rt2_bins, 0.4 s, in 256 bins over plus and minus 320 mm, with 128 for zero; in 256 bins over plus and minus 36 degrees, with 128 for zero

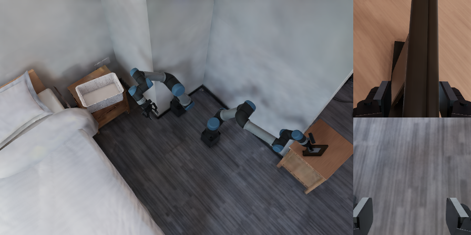R 505 -1 774, -15 67 -73, 99 6 -15, 57. L -353 1033 582, -46 50 -74, 63 76 13, 37. Camera 1203 1055 2947, -33 -37 -87, -75 66 0

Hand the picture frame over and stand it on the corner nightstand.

0 128 128 128 128 128 128 82 130 126 130 128 128 128 90
